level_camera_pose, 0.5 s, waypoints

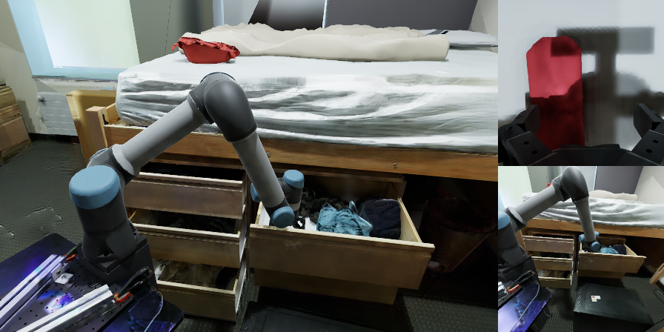R 154 841 964, -4 100 9, 99 5 -16, 85. Camera 1432, 0 48 88, 100 0 0
R539710491496600509599505484085

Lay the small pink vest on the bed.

R531708493496599509599505485085
